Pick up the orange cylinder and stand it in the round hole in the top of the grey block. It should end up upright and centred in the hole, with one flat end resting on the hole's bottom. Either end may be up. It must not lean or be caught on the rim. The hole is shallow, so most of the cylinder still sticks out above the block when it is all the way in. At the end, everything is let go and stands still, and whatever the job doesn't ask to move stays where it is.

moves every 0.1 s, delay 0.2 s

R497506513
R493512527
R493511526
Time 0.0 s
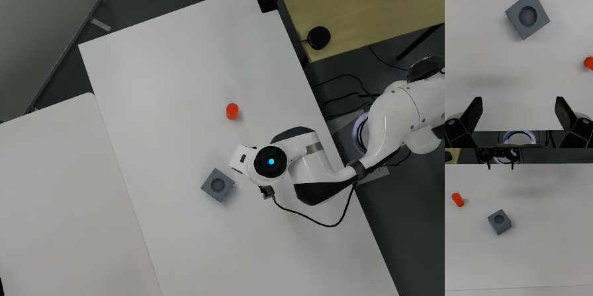C581 R530803275500600501464499593085e641744319

R491514534
R490516537
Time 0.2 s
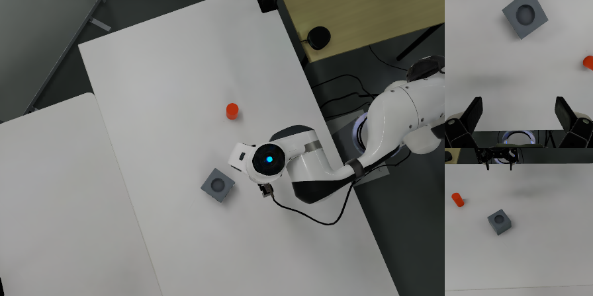C581 R529804278500600501464499593085e640744319

R490518540
R490520544
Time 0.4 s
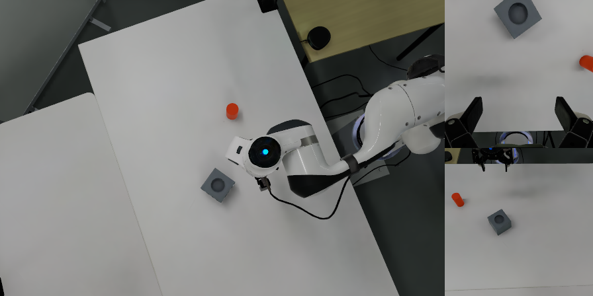C581 R528807282501600501465499594085e640744320

R491521545
R492521544
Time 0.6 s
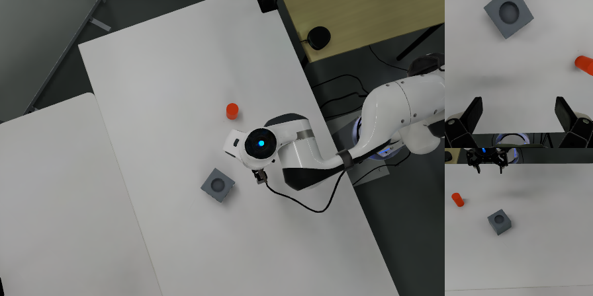C581 R526810288501600501465499594085e640744321

R492522543
R492523542
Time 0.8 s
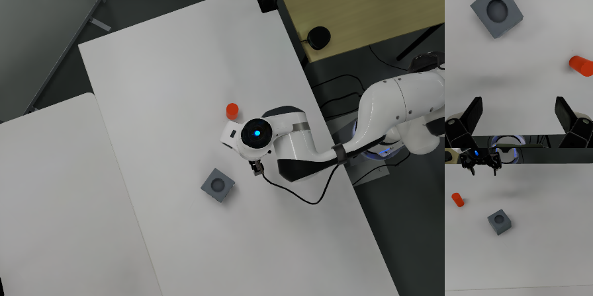C581 R524813295501600501465499594085e640744322

R492524541
R491525541
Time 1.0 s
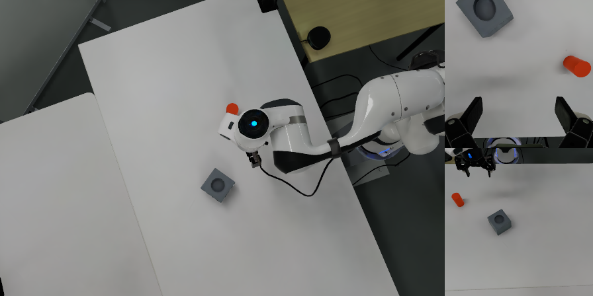C581 R523816301501600501465499594085e640744323

R490527541
R489527539
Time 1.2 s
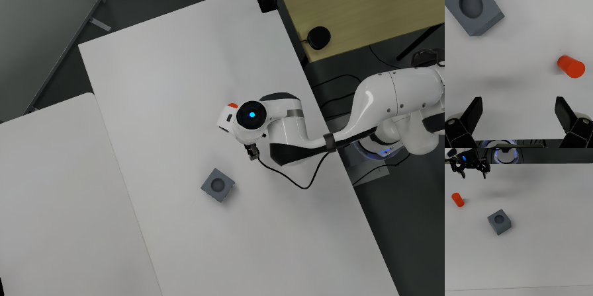C581 R522820307501600501465499594085e639744323

R488529539
R488530538
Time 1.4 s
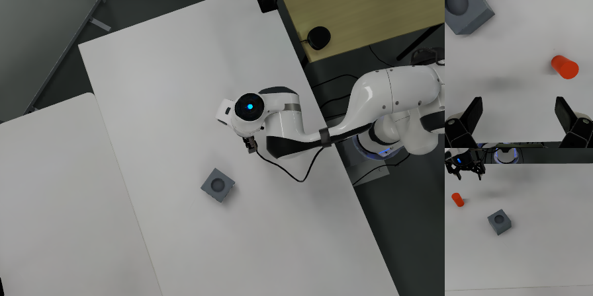C581 R520824313500600501465499594085e639744324

R488530537
R489531536
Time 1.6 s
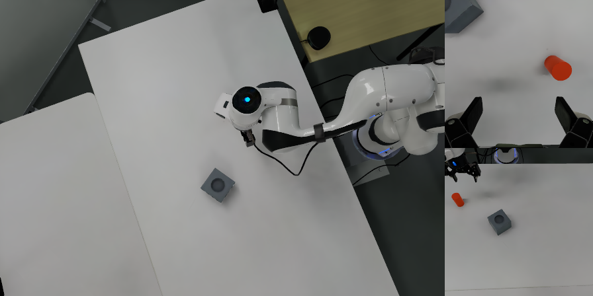C581 R519829320500600502465498594085e637745325

R489532535
R489532534
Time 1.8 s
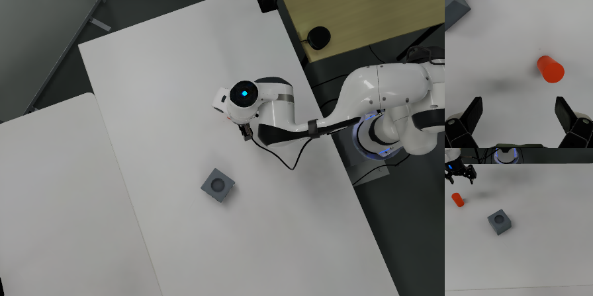C581 R518833324500600502465498593085e635745325

R489534531
R490533528
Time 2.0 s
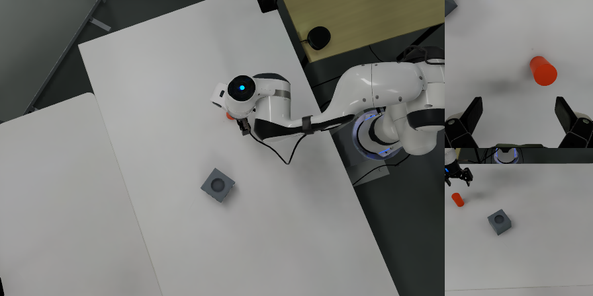C581 R516837330500600502464498593085e633746325

R491530523
R492525519
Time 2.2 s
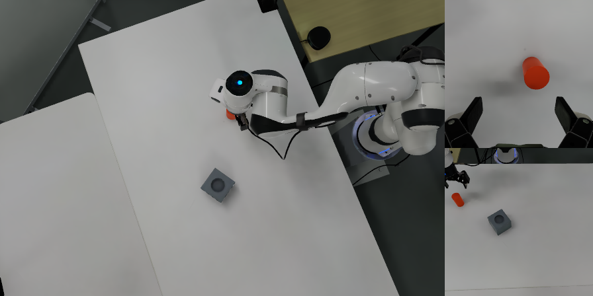C581 R515844335500600502464498593085e630747326

R493517514498499501500
R495514510
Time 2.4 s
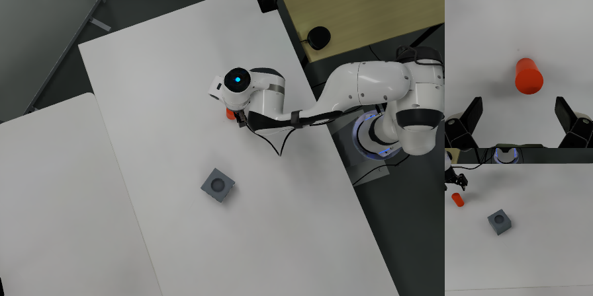C581 R514847338501600502464498593085e628748326

R496512507
R496512506
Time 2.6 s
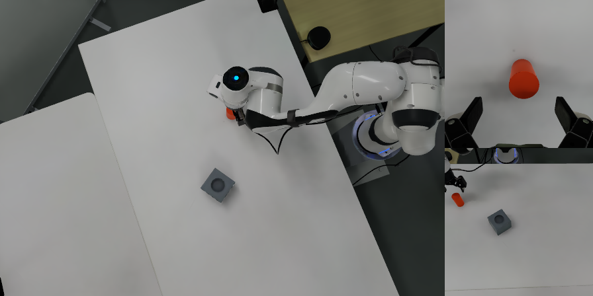C581 R514850339501600502464499593085e627748326

R496511505
R497511506
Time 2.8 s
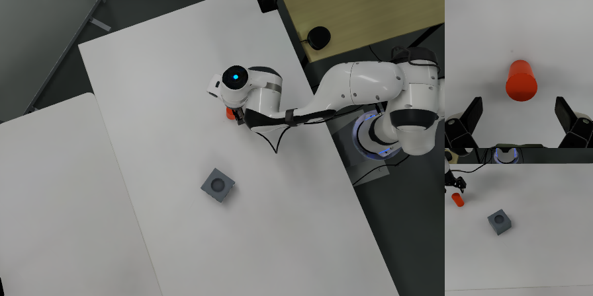C581 R513852340501600501464499593085e626749326

R497510506
R497510506
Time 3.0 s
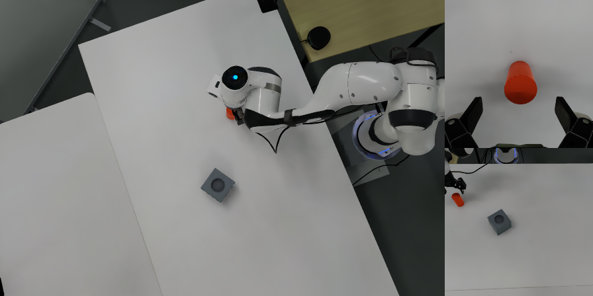C581 R513854341501600501464499593085e625749326

R497508505
R497506504
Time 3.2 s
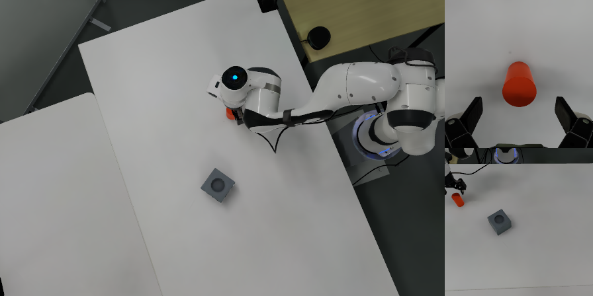C581 R513855341501600501464499593085e624749326

R498503504
R498501503
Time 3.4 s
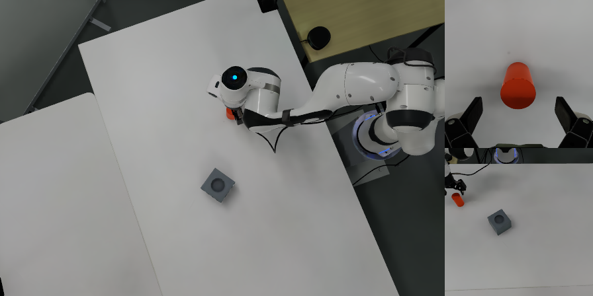C581 R513856341501600501464499593085e624750326

R498500503
R498500503
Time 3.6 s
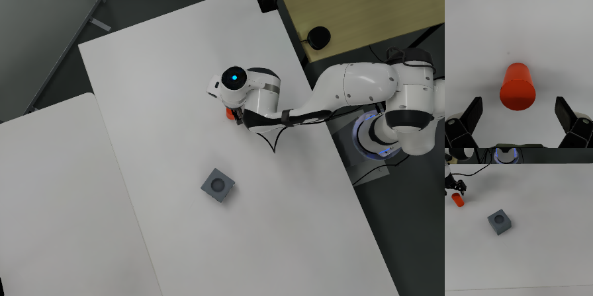C581 R513857341501600501464499593085e624750326

R499500503
R499501502
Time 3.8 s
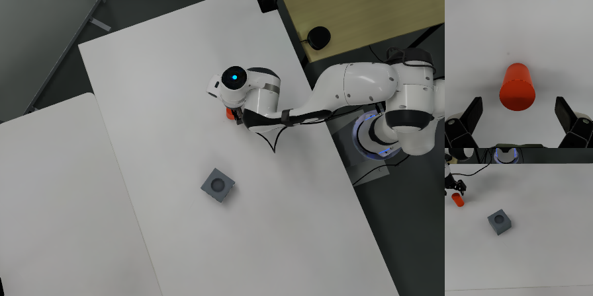C581 R512857342501600501464499593085e624750326

hold
hold
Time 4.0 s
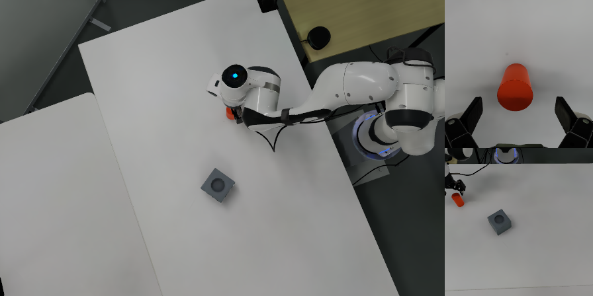C581 R512857342500600500464500593085e624750326

hold
hold
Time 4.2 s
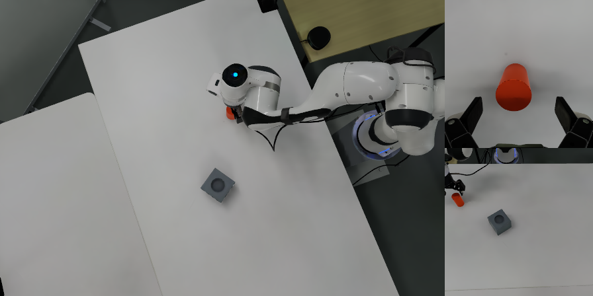C581 R512857343500600500464500593085e624750326

R500509499
R499517499
R499522500
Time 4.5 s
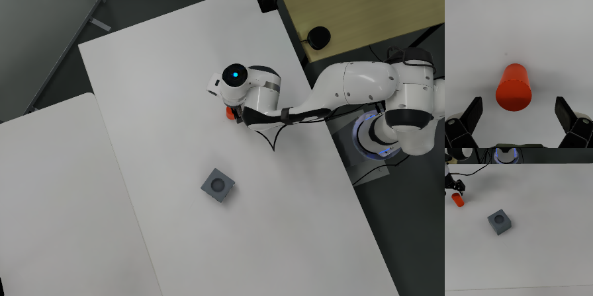C581 R512857342500600500464500593085e623750326

R499523500
R498519500
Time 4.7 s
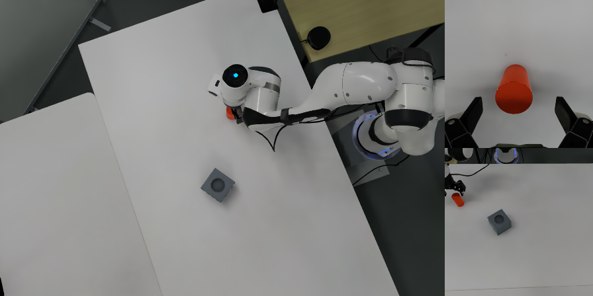C581 R512859342499600500464500593085e623750326

R498515500
R499512500
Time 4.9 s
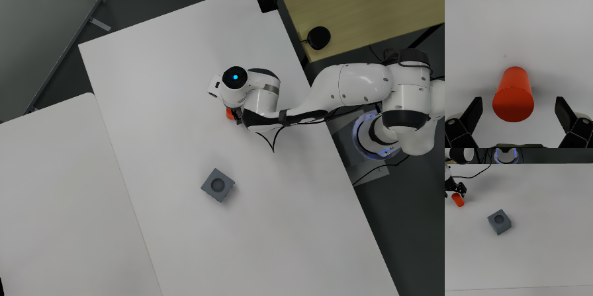C581 R512863342500600500464500593085e621751326

R499510500
R499506500
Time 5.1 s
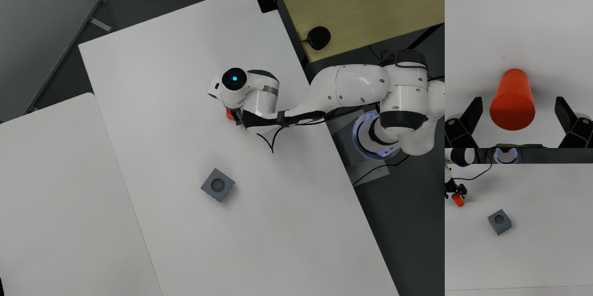C581 R512866342500600500464500593085e620751326

R499506500500500500492
R499507500500500500492
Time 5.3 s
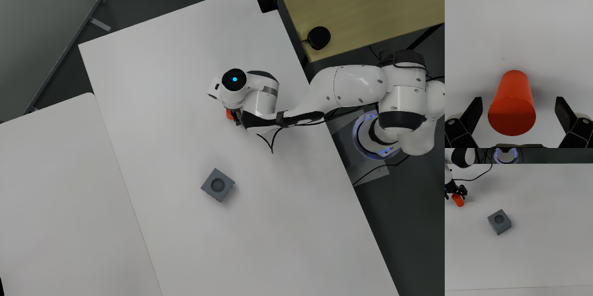C581 R512867342500600500464500593085e620752325

R500507500500500500492
R500505500500500500460
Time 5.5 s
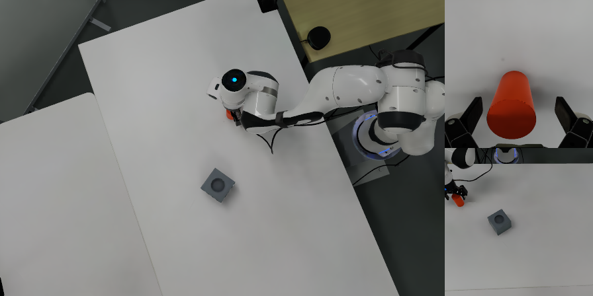C581 R512867343500600500464500593082e619752325

R500503500500500500460
R499501500499500500460
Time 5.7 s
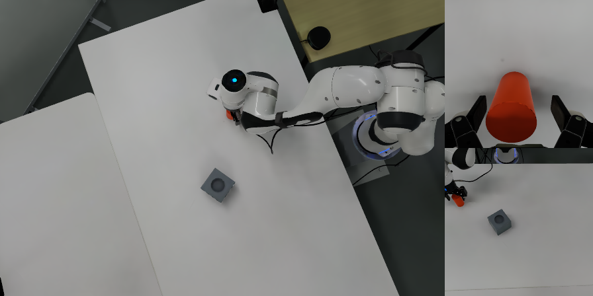C581 R512868343500600501464499593077e619752325

R499500500499500500460
R499500501500500500460
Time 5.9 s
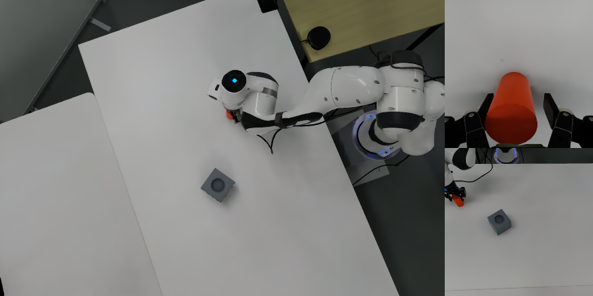C581 R512869342500600500464499593053e619752325

R500500501500500500460
R500500501500500500460
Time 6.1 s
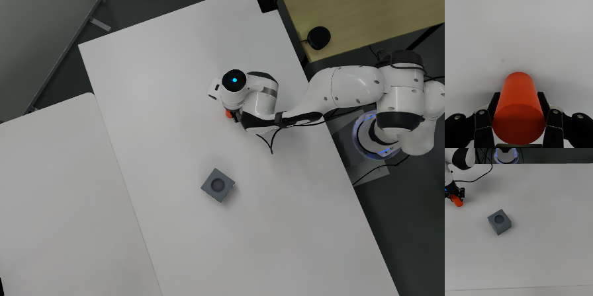C581 R512869342500600500464500593046e619752325

hold
hold
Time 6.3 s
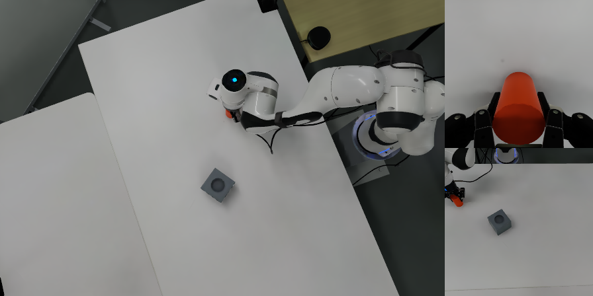C581 R512869343500600500464500593046e619752325

hold
hold
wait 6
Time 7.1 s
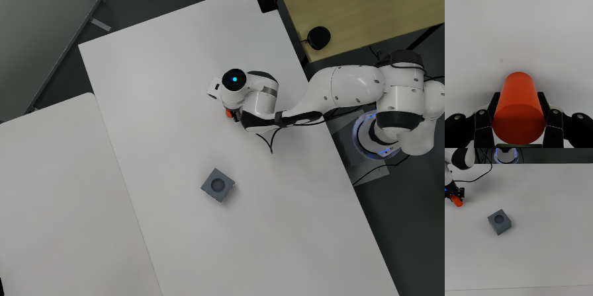C581 R512869343500600500464500593046e619752326

R499485497
R499470495
R498451485
R499436475501500498490
R499432460501500497490
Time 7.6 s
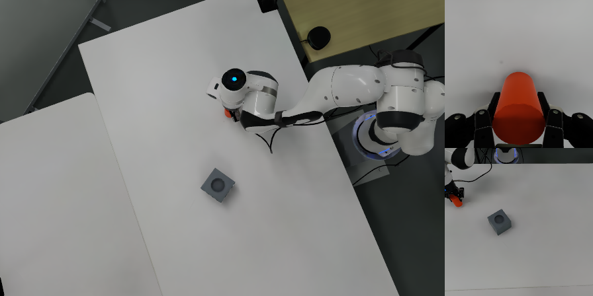C581 R510865342498600499463500593046e620752326

R499436450502501497490
R499450448502502497490
